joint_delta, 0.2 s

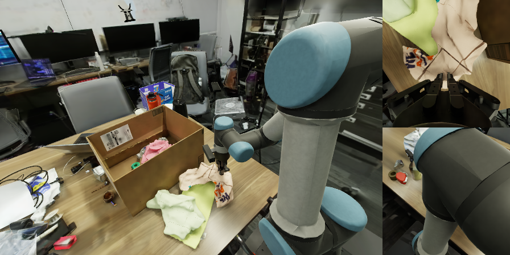R joints -216 -77 138 -150 -90 -86, 389 -116 82, -1 1 -100, 77 -64 -2, 10. Camera 170 406 765, 48 -65 -59, -83 -56 -5

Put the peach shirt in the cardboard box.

R499495498501501499490
